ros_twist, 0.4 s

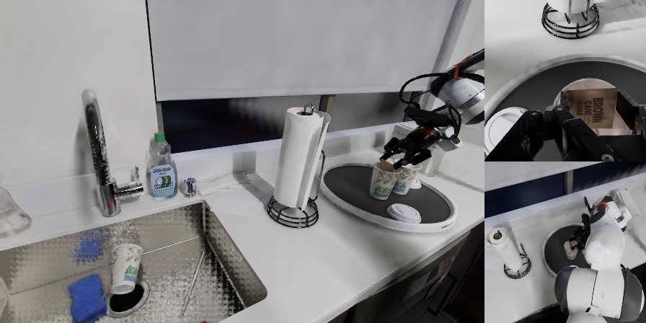R 612 -186 151, 9 78 -62, 99 -12 -1, 50. Camera 125 554 450, 85 -35 -40, -37 -93 5

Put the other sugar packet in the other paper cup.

twist: {linear: {x: -0.001, y: 0.002, z: 0.000}, angular: {x: 0.00, y: 0.00, z: 0.00}}
gripper: {position: 0.050}
